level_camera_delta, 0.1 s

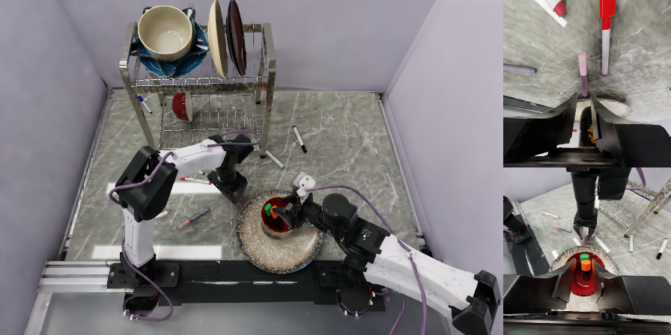R 92 783 344, -79 26 56, 58 0 81, 36. L -37 917 429, 1 100 1, 73 -1 69, 30. Camera 956, 2 86 51, 100 -2 0

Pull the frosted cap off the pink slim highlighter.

R501477499499500500501 L500517500499497501501
